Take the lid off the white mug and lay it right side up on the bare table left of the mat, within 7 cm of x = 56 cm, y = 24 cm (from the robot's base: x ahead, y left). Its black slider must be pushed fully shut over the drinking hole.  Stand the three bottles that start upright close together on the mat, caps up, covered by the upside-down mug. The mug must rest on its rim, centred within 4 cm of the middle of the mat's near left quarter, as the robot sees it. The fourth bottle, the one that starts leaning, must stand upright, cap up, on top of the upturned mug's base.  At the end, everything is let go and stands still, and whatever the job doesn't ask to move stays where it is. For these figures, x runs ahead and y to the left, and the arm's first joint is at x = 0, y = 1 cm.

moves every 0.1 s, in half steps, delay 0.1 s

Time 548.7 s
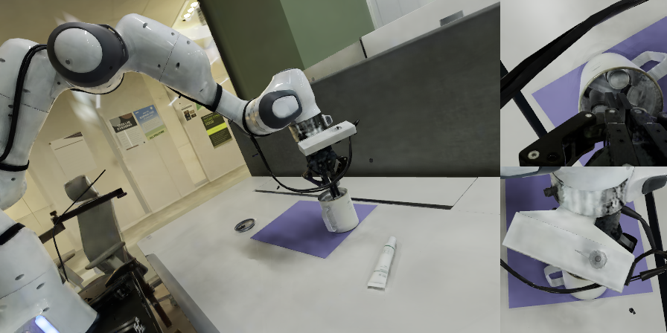C511 R532579433503600497401503490008e437452393

R491500496505496505500
R491500496505496505500
R492496498505498505523
R492494498506498503523
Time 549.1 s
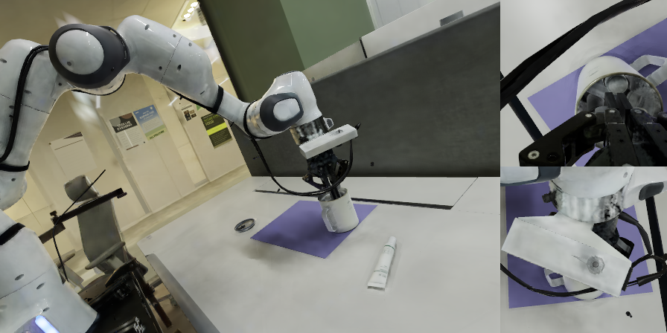C511 R531580432502600497401502490010e437452393

R492492498506498503519
R494490501506498503511
R496488501506498503500
R496488501506498503500
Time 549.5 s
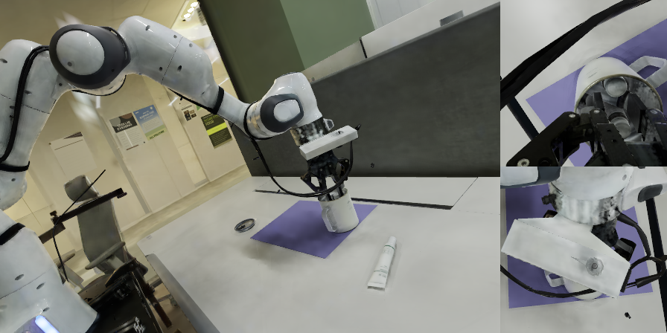C511 R531581432502600497401501490031e437453392

R496488501506498503500
R496488501
R495488503
R493488505
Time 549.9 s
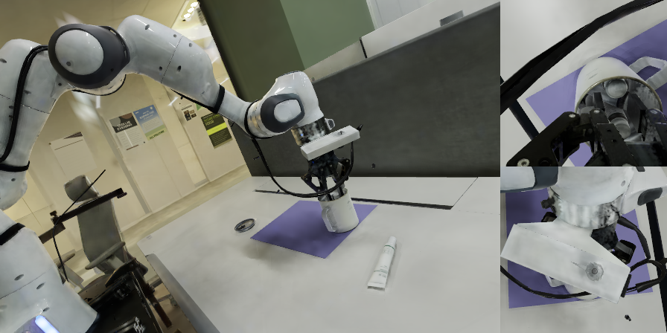C511 R531581431501600499401501489031e437453392

R493492505
R491496502
R490500498
R491502496
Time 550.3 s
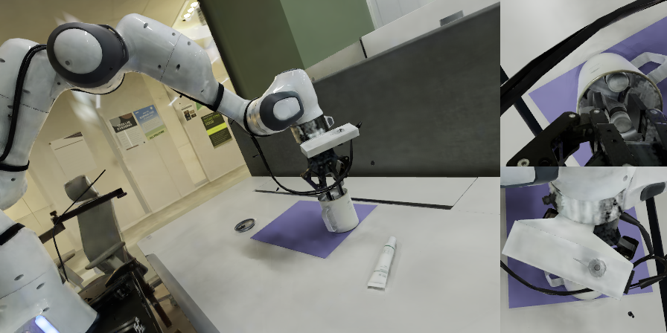C511 R531579432501600500401501489031e437452392

R491500494
R495500495
R496498497
hold
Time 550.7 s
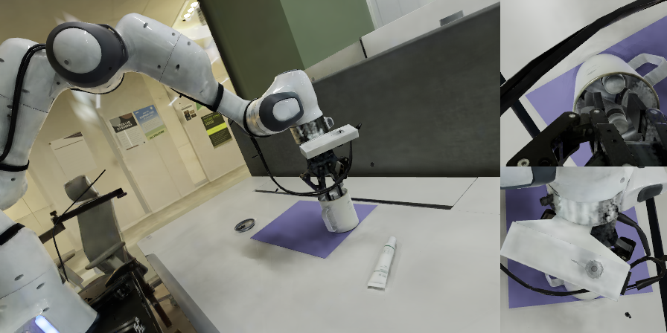C511 R530580432501600500401501489031e437452392

hold
hold
hold
R502508502500498500500
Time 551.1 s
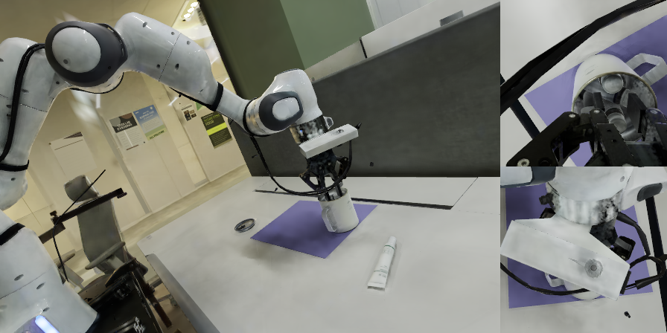C511 R530579432500600500401500489031e437451392

R506514503
R507522503500496500500
R507528503
R509528504
R510528500
R511526496
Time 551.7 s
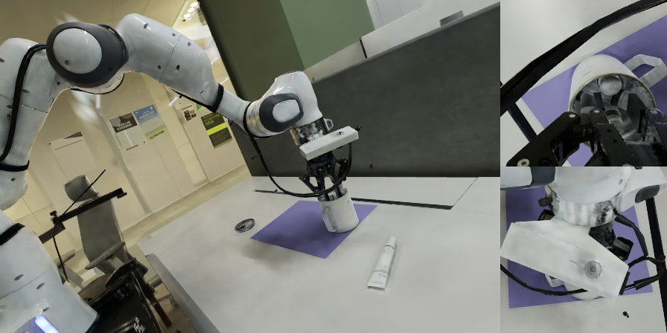C511 R529581432499600500401499487031e437452392

R512520492500498498494
R512518488501498496494
R513516486501498496494
R511514486
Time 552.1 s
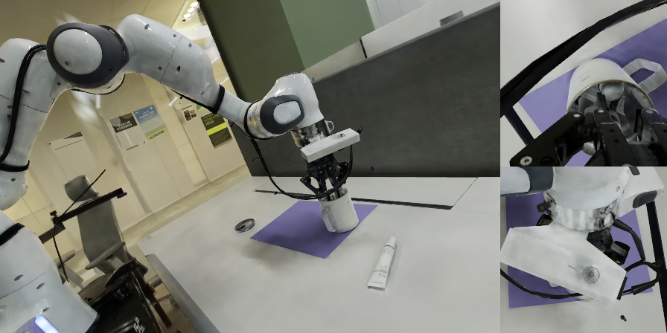C511 R529582430499600499401499487025e438452391

R510514490
R510514492
R511512496
R512510500
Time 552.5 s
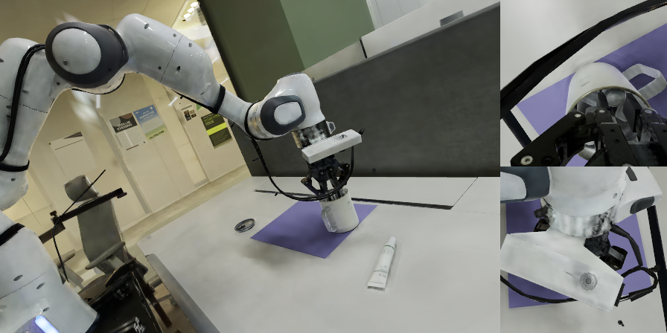C511 R529582429498600499401498487023e438452391

R512510502
R510510502
R508508502
R506506499
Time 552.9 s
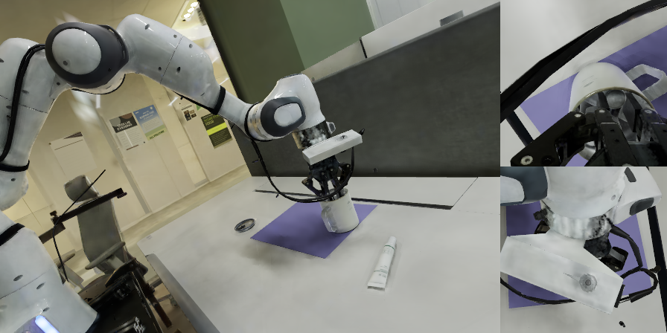C511 R530583429500600500401500487023e438452390

R506504499
R504502499
R504500499
R504500499
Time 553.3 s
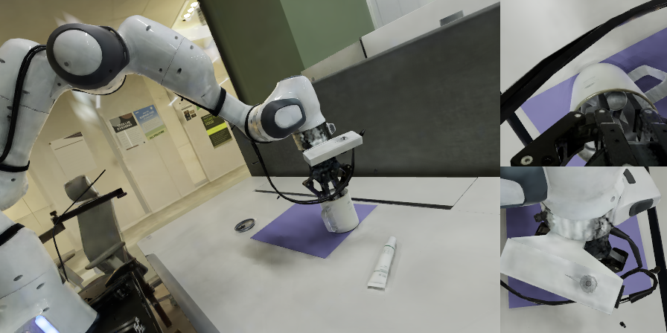C511 R530584429500600500401500486023e438453390

hold
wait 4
R502500502500502500477
R500500502500502502477
R500500502500502502479
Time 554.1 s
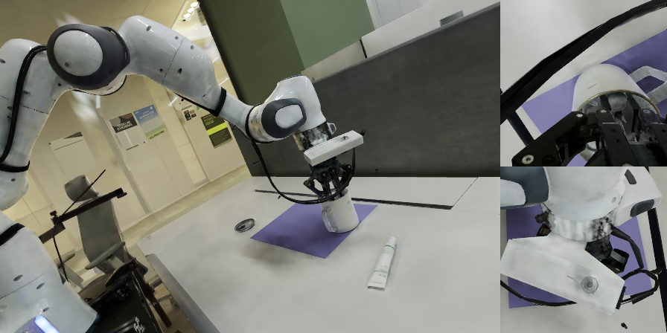C511 R531584429501600500401501486021e438453390

R498500500500502502479
R498500500500502502479
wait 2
R496500499
R496500501
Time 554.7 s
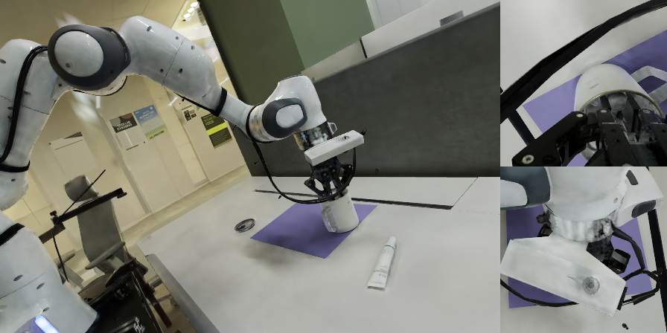C511 R531584429501600500401501487020e438454390

R496500501
hold
hold
hold
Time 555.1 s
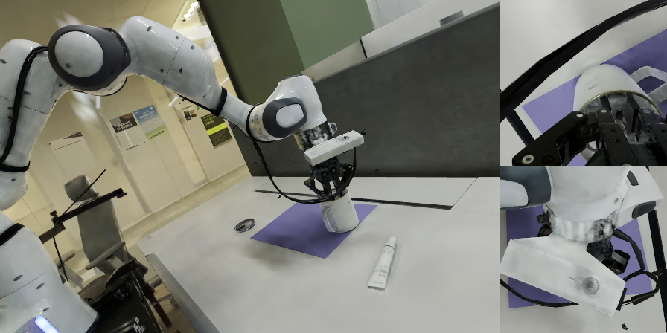C511 R531584429500600500401500487020e438453390

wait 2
R497462504
R497422506
R498386508
R497358506
R488356510500504498490
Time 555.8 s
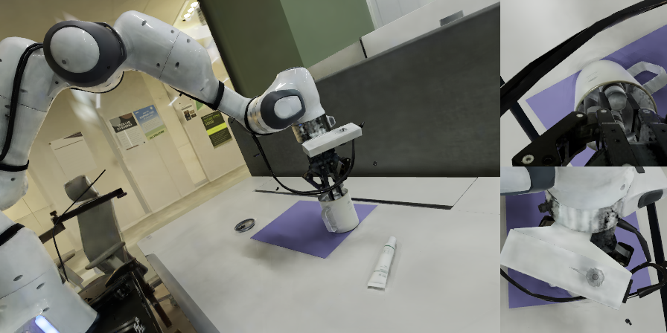C511 R531576429500600499401500487020e437450390

R475368514502508498490
R449414521502524500490
R428456527502536500490
R410488534500544502490
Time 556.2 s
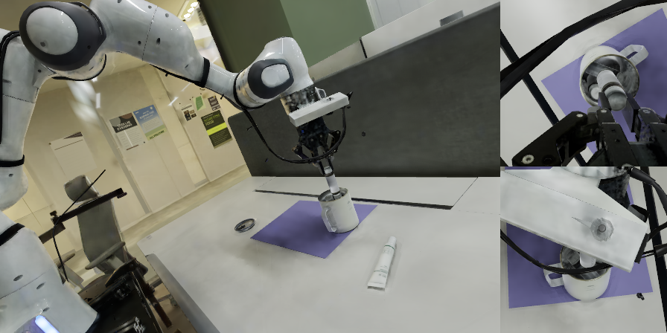C511 R531559433501600499400501494020e432442390

R405500537500550500490
R409502538500552498490
R414498532501554494490
R417496529501554494490
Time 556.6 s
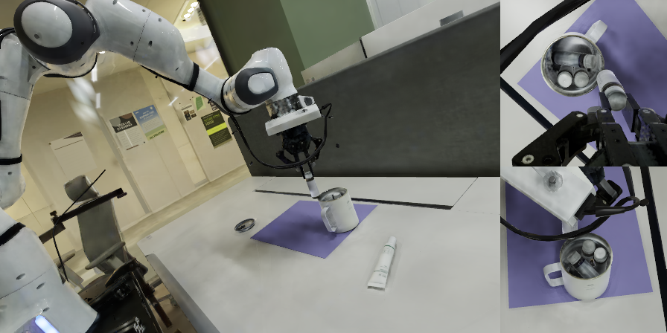C511 R519561441498600499402498518020e427437394

R415498529501554494490
R417496529501554494490
R419492529502554492490
R419492529502554492490
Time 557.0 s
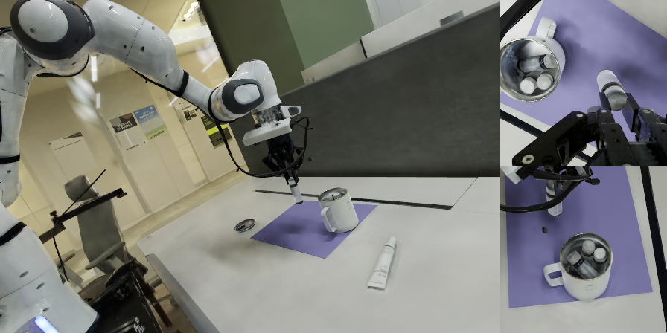C511 R507563448497600498410498544020e423434398

R419492527502556492490
R422494526502554492490
R426494525503552493490
R433498520503548494490
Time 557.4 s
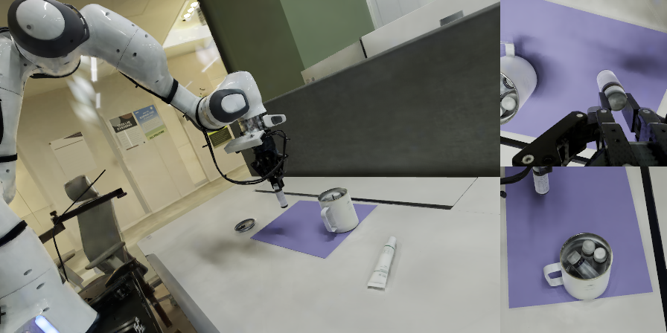C511 R496565455497600498425499566020e417431402

R440500515503544494490
R447522512503538494490
R453542511503536493490
R465538503503526493490
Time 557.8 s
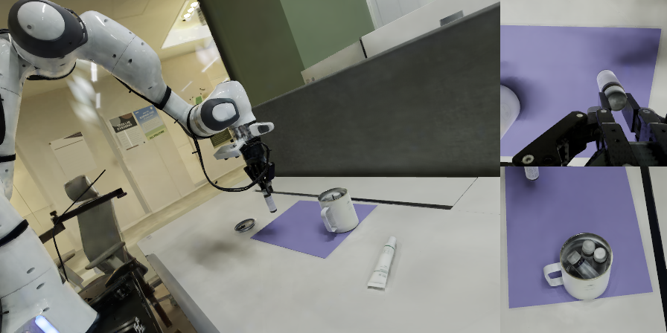C511 R487568460497600498441500580020e414430405

R480548496503516494490
R496550491503510494490
R504550489503506494490
R508546489503504494490
